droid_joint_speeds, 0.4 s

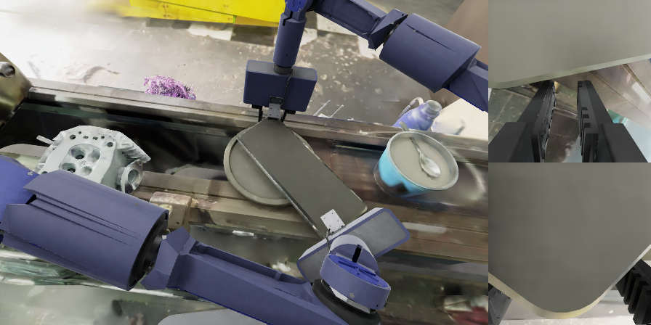R joints 35 93 6 -31 87 94 -133, 718 -143 27, -12 2 -99, 22 98 0, 47. L joints -39 118 9 -84 -61 63 -147, 411 -247 44, 27 -47 -84, 34 -77 54, 13. Base. Head -6 60. Camera 330 -9 491, 50 -10 -86, -9 -99 7

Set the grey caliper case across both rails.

[0.00, 0.00, 0.00, -0.03, 0.00, 0.00, 0.00, 0.46, 0.01, 0.00, -0.01, 0.00, 0.00, -0.01, 0.00, 0.84, 0.000, 0.000, 0.000, 0.00, 0.00]
